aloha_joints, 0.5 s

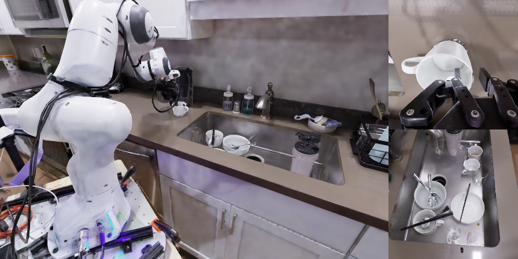R joints 45 37 0 -93 -18 141 34, 545 503 62, 26 1 -97, -40 91 -10, 36. Camera -12 -485 486, 51 71 -47, 81 -59 -1
[0.784, 0.645, -0.002, -1.622, -0.306, 2.453, 0.602, 0.41]

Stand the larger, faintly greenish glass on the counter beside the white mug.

[0.750, 0.457, -0.021, -1.788, -0.267, 2.388, 0.625, 0.41]
